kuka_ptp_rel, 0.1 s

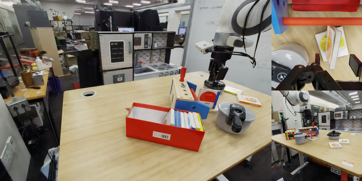R joints -1 2 5 -120 -3 124 135, 556 29 157, 2 -4 -100, 75 -66 4, 57. Camera 249 639 392, 77 -46 -45, -51 -86 2

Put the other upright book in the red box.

PTP_REL {A1 -0.15, A2 0.16, A3 -0.17, A4 0.24, A5 0.14, A6 -0.25, A7 0.37}
GRIP(55.9)
